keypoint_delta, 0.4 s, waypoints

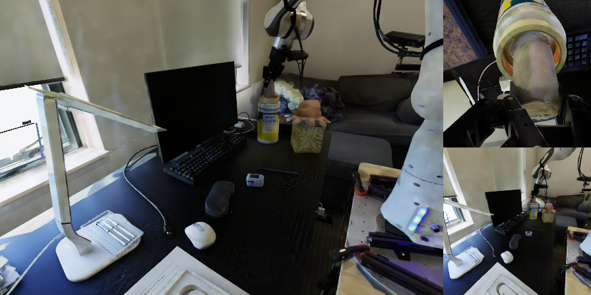R 218 194 1098, -22 96 19, -71 -2 -71, 42. Camera 482, -2 43 90, 100 4 0

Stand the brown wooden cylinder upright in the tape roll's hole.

R499518499471498478529501534
